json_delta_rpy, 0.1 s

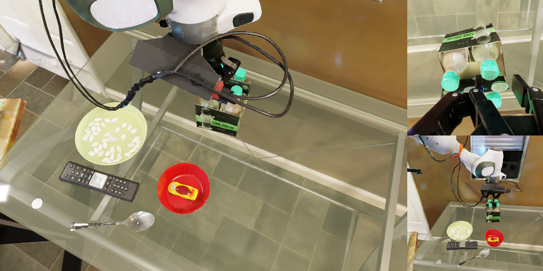R 667 167 200, 10 18 -98, -84 55 1, 41. Camera 639 -186 633, 3 45 -89, 100 -7 0

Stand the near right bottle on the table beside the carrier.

{"arm": {"position": {"x": -0.2, "y": -0.2, "z": -0.4}}}
